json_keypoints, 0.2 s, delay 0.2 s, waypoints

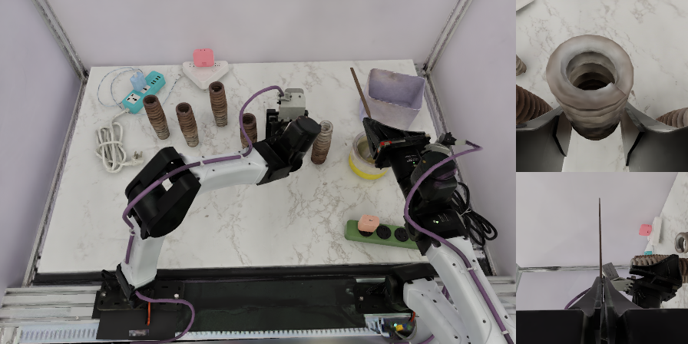R 297 -212 301, 98 18 -2, -2 0 -100, 3. L 407 -37 141, 94 2 -33, 1 -100 -3, 47. Camera -184 15 936, 49 1 -87, 2 -100 -1
{"right": {"points": [178.8, -232.9, 303.3, 297.0, -211.5, 312.7, 296.7, -211.6, 290.0]}, "left": {"points": [293.4, -39.4, 180.9, 407.0, -70.4, 140.2, 406.1, -3.3, 142.0]}}

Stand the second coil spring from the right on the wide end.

{"right": {"points": [178.9, -233.2, 303.3, 297.1, -211.7, 311.3, 296.8, -211.8, 291.3]}, "left": {"points": [353.2, -47.1, 190.7, 469.4, -56.7, 160.3, 468.8, -35.0, 159.0]}}
